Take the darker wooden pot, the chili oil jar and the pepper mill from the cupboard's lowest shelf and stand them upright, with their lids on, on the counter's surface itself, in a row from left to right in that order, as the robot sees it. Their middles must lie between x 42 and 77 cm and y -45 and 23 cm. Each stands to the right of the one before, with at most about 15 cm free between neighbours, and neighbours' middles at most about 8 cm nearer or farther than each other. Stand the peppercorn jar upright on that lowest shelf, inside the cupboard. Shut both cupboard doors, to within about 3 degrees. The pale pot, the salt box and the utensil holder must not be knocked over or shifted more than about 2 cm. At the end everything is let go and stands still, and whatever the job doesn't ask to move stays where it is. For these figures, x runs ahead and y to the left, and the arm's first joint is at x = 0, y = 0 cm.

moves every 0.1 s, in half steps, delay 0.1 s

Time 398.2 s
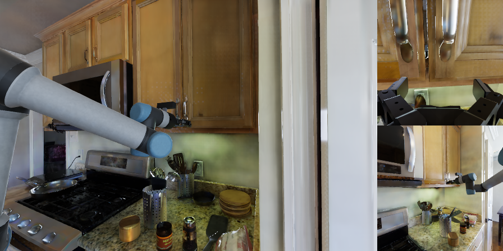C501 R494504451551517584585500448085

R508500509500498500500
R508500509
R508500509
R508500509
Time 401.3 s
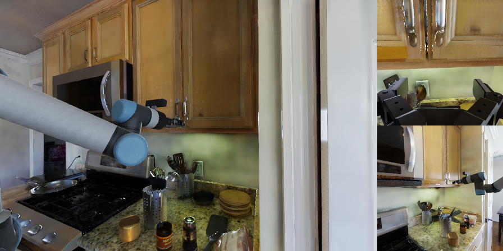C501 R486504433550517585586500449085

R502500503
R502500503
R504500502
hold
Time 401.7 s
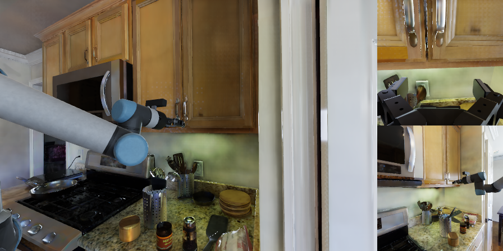C501 R486504433551517585586500449085

hold
hold
hold
hold
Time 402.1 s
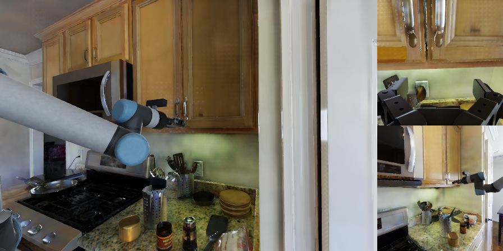C501 R486504433551517585586500449085

hold
hold
hold
hold
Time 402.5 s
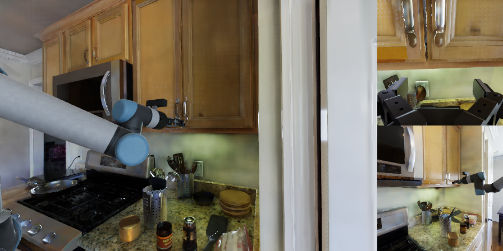C501 R486504433550517585586500449085

done
